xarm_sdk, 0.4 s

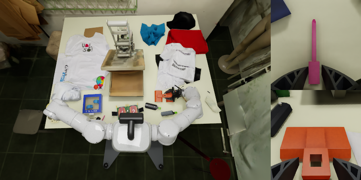R 364 -313 40, 1 81 -59, 100 -1 0, 47. L 88 322 16, 29 -11 -95, -37 -93 -1, 29. Camera -15 -31 1343, 32 2 -95, 2 -100 -1
right.set_servo_cartesian([363.6, -313.1, 39.7, 180.0, -54.1, 89.3])
right.set_gripper_position(444)
left.set_servo_cartesian([87.9, 322.1, 16.5, -179.6, -17.9, -21.7])
left.set_gripper_position(278)

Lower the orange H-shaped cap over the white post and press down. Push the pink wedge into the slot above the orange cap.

right.set_servo_cartesian([363.0, -310.8, 36.8, 180.1, -53.6, 89.8])
right.set_gripper_position(29)
left.set_servo_cartesian([87.2, 322.3, 13.9, -179.8, -17.9, -21.0])
left.set_gripper_position(0)
